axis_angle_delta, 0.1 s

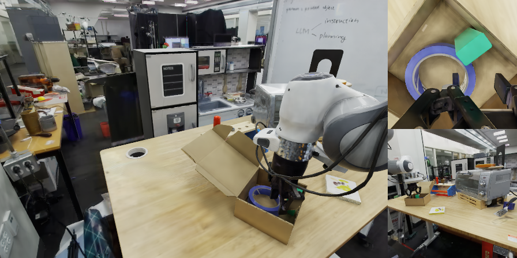R 477 233 56, -1 -1 -100, -88 47 0, 46. Camera 266 634 475, 76 -47 -44, -52 -85 0

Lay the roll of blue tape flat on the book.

position: 0.9 0.5 -0.1; rotation: 0.69 -0.45 0.57 1.3
